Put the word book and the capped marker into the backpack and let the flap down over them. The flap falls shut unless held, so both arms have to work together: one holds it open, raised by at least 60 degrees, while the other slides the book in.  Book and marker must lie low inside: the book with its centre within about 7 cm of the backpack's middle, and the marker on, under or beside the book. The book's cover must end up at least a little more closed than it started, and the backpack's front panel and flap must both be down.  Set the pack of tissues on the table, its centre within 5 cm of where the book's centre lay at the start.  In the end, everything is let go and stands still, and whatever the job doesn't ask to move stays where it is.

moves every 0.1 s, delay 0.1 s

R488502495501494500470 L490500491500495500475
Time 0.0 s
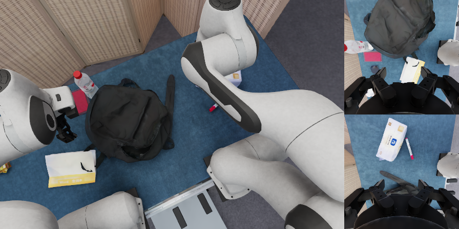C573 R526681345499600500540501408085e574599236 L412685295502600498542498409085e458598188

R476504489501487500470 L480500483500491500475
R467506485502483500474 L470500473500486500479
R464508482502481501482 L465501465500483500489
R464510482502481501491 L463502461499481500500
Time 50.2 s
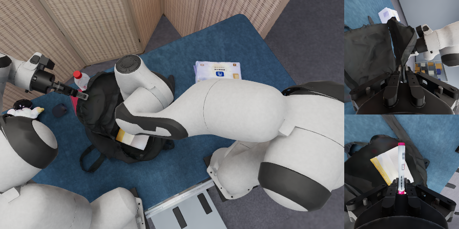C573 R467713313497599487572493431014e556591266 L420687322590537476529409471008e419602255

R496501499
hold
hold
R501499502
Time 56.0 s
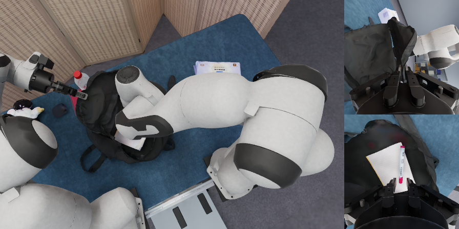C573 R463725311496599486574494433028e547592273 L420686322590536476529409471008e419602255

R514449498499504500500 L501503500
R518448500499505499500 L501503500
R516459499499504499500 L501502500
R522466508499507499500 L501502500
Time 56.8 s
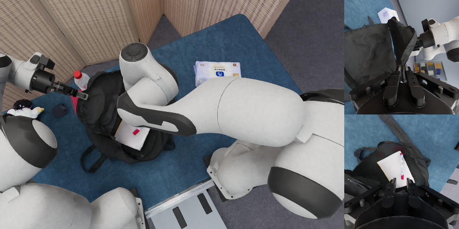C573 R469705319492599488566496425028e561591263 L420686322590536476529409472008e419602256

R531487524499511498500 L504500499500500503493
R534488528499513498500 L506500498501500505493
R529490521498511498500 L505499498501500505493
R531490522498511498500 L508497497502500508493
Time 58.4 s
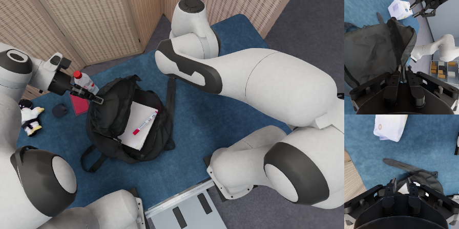C573 R502701354488599492525495403028e564591263 L434688318576562479553423465008e434592239

R536493511498512499500 L518501489503498516493
R541493514498513499500 L521503487504498518493
R533493509498511499500 L516502489503498515493
R532494510498511499500 L520504487504498518493
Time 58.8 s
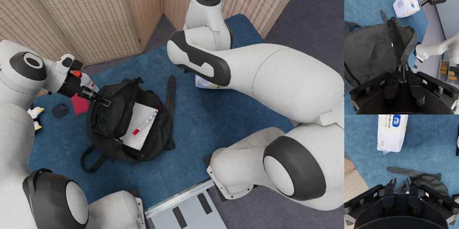C573 R512700360487599494514496401028e564591263 L440689317567572482563432463008e441590230

R532494510498511499500 L525507485505498521493
R523495506498508499500 L530512482506498525493
R515495501498505499500 L532515480507498527493
R506496497498503499500 L532517479507498528493
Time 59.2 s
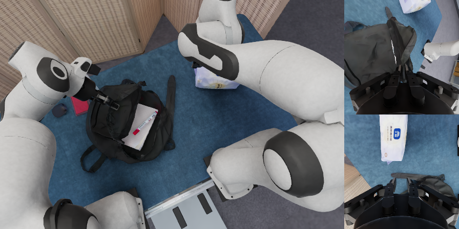C573 R521699365487599495504496400028e565591263 L449694314549586486576450459008e449590218

R502497494497501499500 L528517480507498526493
R502497494 L519512483506498520493
R502497494 L514512487505498518493
R501497495 L510511492504498515493
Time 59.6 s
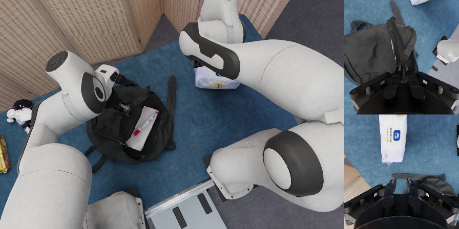C573 R521699365487599495504495400028e565591263 L457698311532594491584468457008e456591208

R501498497 L508511495503498514493
R501498498 L506509497503498512493
R501499498 L504508498503498511493
L503507499502498509493
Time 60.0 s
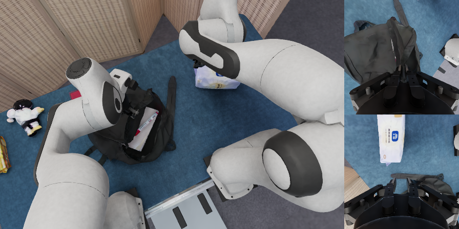C573 R521699364488599493503493400028e564591263 L462702309520598494588479456008e459593203

L502506501502498509493
L502505502502498509493
L503505503503498509493
L502504503503498508493
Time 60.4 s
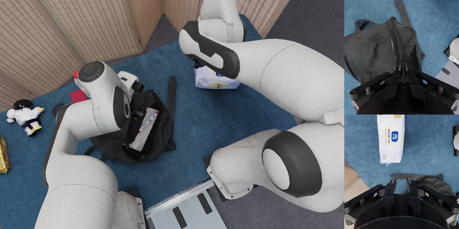C573 R521699364488599493503493400028e564591263 L463704309515599495589484456008e460593203

L500501504503498506493
L498499504502498505493
L497497504502498504493
L497497504502498503493
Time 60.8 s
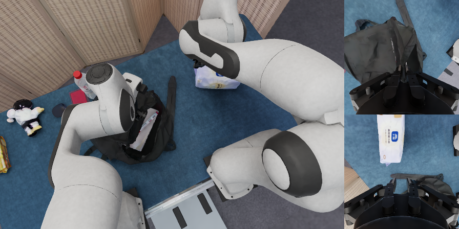C573 R521699364488599493503493400028e564591263 L464705309512599496589487456008e461593203

L497497504502498503493
L497497504502499503493
L497497503
L498498502
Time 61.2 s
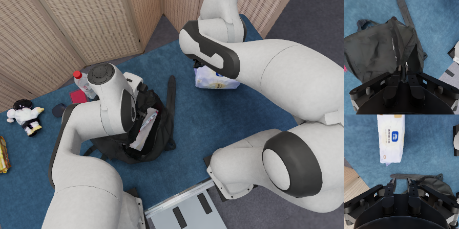C573 R521698364488599493503493400028e564591263 L464705310510599497590490457008e461593202

L498499502
hold
hold
hold
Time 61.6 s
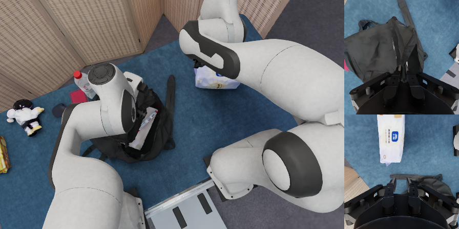C573 R522699364488599493503493400028e564591263 L463704310509600498590491457008e461593202

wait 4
R504501506501494502540 L503505499501500503493
R509503511501487503540 L506509498501500506493
R514504518502480505540 L508511497502500507493
R517506523502476506540 L509511497502500507493
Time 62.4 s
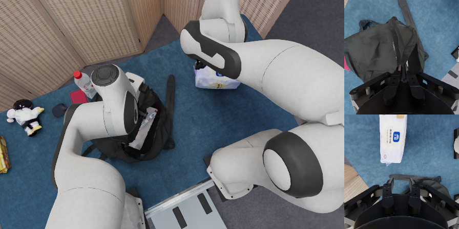C573 R523699364487599493510494401043e565591263 L464706310506600499590494457008e462594202

R517507527501473507537 L506508497501500505493
R514509530501472507529 L505505498501499503493
R512509531500472506521 L503503498500499502514
R511510531500472506513 L502503498500499501512
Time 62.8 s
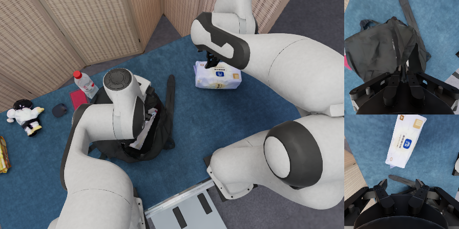C573 R530700369483598492535498407076e565591266 L466708309500600500590500457008e463594201

R511510531499471506505 L501503498500500500512
R512509531499471506500 L501503498
R513509532498471506500 L507510496499500500527
R513509532498471506500 L512517495499500500527
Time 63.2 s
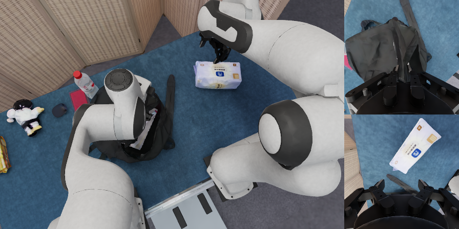C573 R535701375480597488560502420085e564591274 L466708310500600501590501457022e463594202

R513510533498471506500 L519524494499500500534
R513511533497472505500 L523529493499500499525
R514511533497472505500 L526532493499500498518
R515511533497471505500 L527533493498499497508
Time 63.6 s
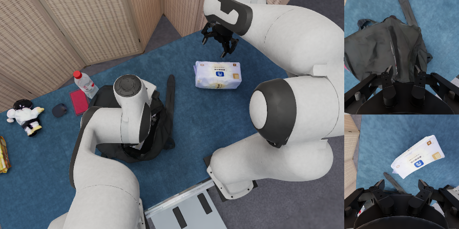C573 R540702381479596481580505440085e561592284 L469713308497600501590503456055e463594204

R516511534496471505500 L525531493498499496500
R518512534496472505500 L524529494498499496500
R519515534496472505500 L522528495498499496500
R519519533496472505500 L522527495498498496500
